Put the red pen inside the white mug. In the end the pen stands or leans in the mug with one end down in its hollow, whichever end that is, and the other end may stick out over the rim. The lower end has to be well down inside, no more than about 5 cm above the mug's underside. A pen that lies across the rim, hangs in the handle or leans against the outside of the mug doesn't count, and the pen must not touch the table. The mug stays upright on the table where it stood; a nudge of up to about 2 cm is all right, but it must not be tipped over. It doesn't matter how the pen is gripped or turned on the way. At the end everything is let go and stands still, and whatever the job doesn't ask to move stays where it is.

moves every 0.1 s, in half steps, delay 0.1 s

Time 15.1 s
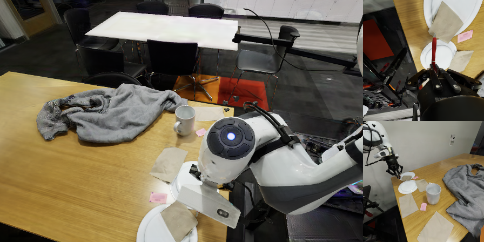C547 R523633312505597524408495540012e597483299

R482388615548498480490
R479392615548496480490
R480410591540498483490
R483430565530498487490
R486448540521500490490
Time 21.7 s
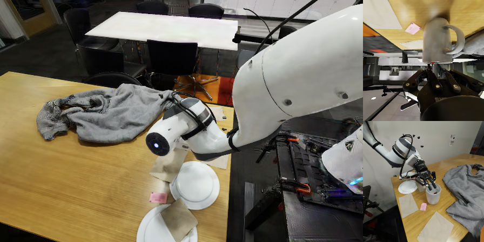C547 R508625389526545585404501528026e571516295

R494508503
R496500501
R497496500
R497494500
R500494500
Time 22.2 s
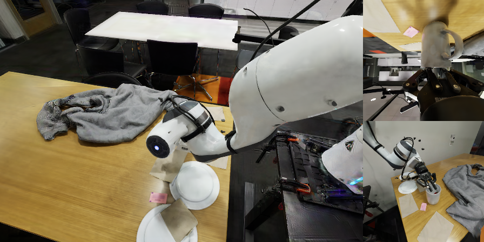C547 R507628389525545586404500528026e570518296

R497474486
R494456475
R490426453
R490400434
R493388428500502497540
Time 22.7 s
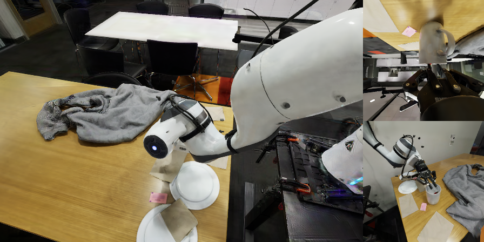C547 R504624386523545586404499527026e571515295

R498386428500502494540
R507416450499502493540
R514448475499502493540
R518472493500502492539
R524486501501502490530
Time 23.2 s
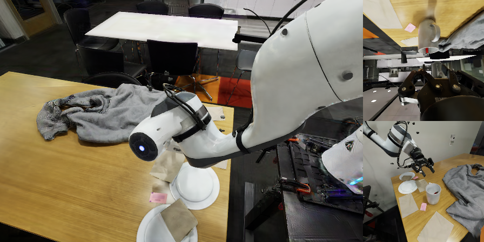C547 R500610376522546586404497527062e577507293

R524488501501502490520
R523490500500502492510
R518490499500500492500
R514492497
R510494496
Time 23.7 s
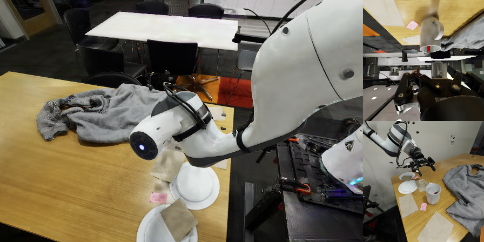C547 R502609377525545586404500528087e577507293

R506496494
R504496496
hold
hold
hold
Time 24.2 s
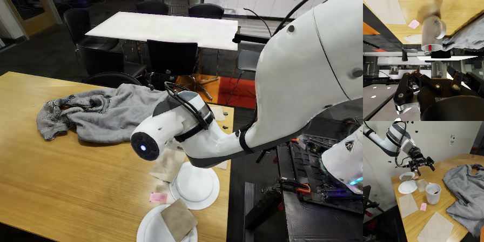C547 R503608376525545586404501527087e578506293

hold
R497504500
R497504500
R497504500
R497504500
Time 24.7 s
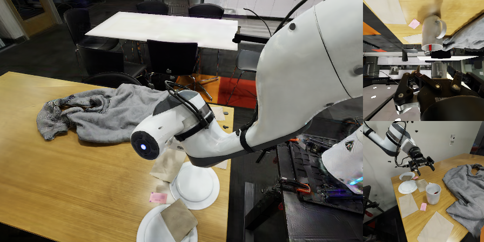C547 R504608376525545586404501527087e578506293

R497504500
R497504500
R497504500
R497504500
R497504500
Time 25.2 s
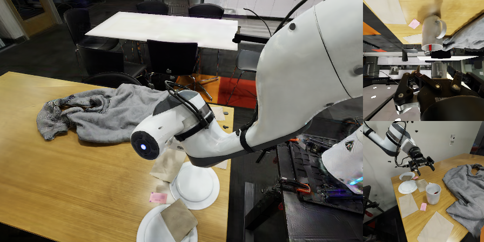C547 R504608376525545586404501527087e578506293

R497504500
R497504500
hold
hold
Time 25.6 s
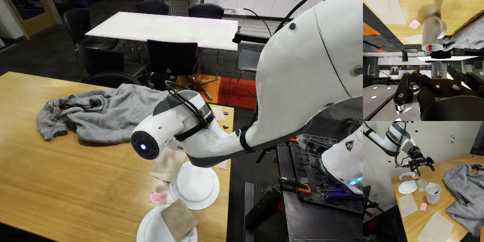C547 R504608376525545586404501528087e578506293

hold
hold
hold
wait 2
R497500500
done
